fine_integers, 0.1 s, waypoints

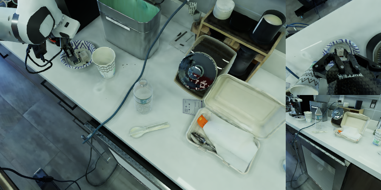R 605 225 32, 7 -4 -100, 37 93 -1, 35. Camera 390 -359 752, 34 31 -89, 66 -75 -1
60497,22542,3249,5781,30097,-393,3491

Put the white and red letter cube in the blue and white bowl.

60602,22597,3277,5749,30070,-314,4344
